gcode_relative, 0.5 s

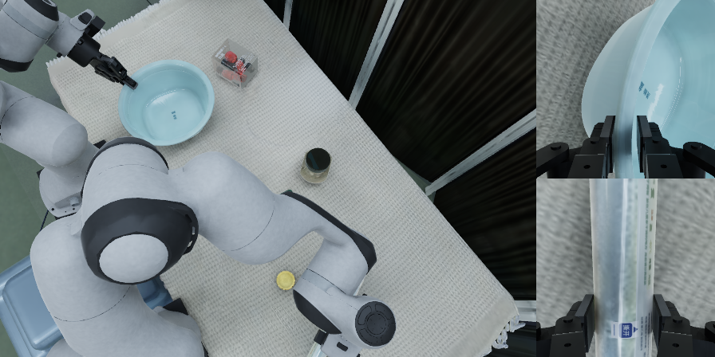R 387 -394 56, 0 0 -100, -50 86 0, 36. L 201 398 113, 43 -60 -68, 40 -54 73, 15. Camera 255 -270 1039, 15 25 -96, 87 -49 1

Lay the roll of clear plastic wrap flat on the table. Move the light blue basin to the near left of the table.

T1 G91 G1 X3.4 Y-5.1 Z-13.5 A0.0 B0.0 C-1.3 S0.0
T2 G91 G1 X-1.5 Y1.8 Z-11.7 A0.0 B0.0 C0.0 S0.4
